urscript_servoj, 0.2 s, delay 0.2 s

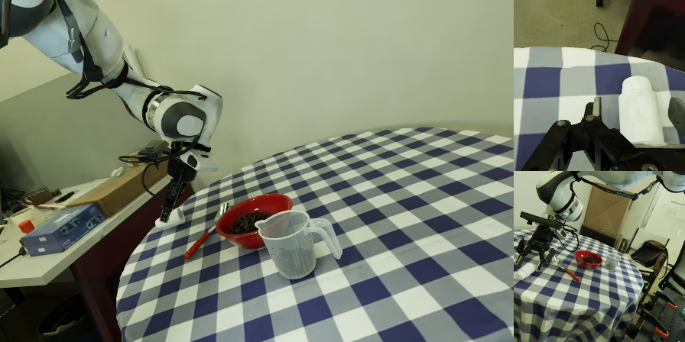R joints 10 58 6 -77 36 114 49, 606 298 43, -37 55 -75, 83 56 0, 66. Camera 119 -386 329, 77 56 -31, 47 -82 -32
servoj([0.1684, 1.0150, 0.1011, -1.3450, 0.6268, 1.9955, 0.8590])
rq_move(64)

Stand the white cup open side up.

servoj([0.1125, 1.1533, 0.1356, -1.1826, 0.6514, 1.8940, 0.8483])
rq_move(63)
